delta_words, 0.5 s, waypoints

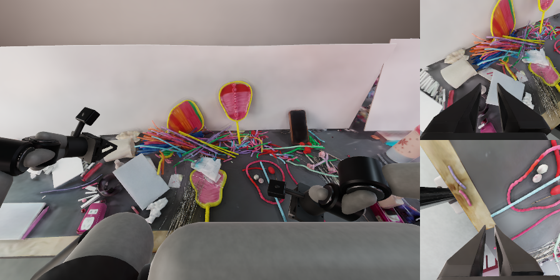R 244 492 174, -12 99 8, 41 -3 91, 16. L -333 388 354, 31 69 65, 91 -1 -42, 30. Base. Camera 592, 0 71 70, 100 0 0

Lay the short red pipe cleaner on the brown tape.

R right 148 up 4 away 91 tipaway 3 cw 33 tipleft 1 open 1 L right 0 open 1 B500500500
